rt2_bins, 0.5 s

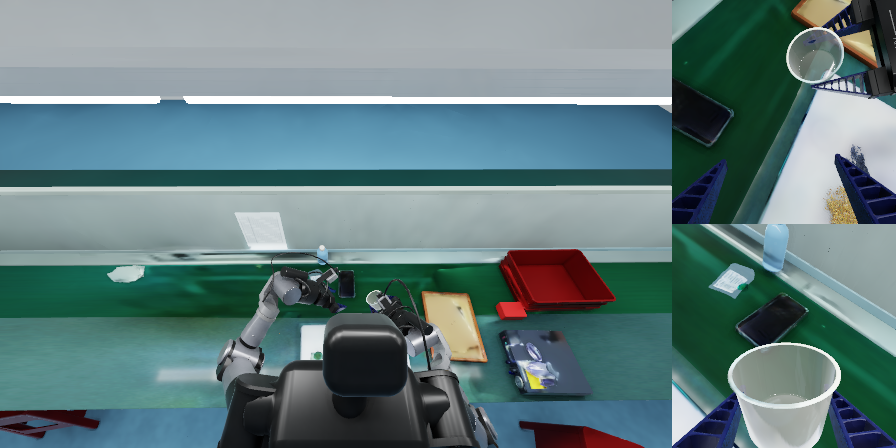R 405 -154 151, 73 44 -52, 61 -76 21, 65. L 395 4 205, 19 -71 -68, -85 -46 25, 90. Camera -73 32 1230, 64 -1 -76, -1 -100 1

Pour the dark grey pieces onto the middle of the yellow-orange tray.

0 124 214 128 187 110 142 100 128 128 128 128 128 128 33
